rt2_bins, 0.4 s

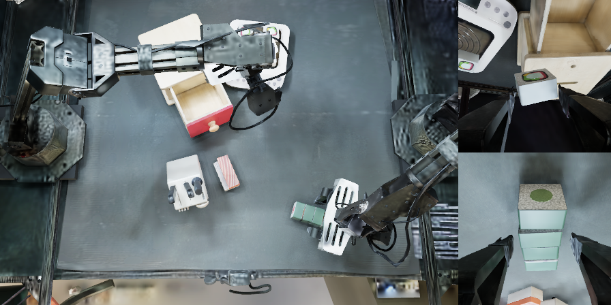R -188 -171 36, 8 25 -97, -94 33 0, 54. L 128 29 179, 35 30 -88, -52 85 9, 39. Camera -282 14 964, 26 1 -97, -1 -100 -1

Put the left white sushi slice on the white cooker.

0 128 128 128 128 128 129 37 152 110 97 146 75 127 124
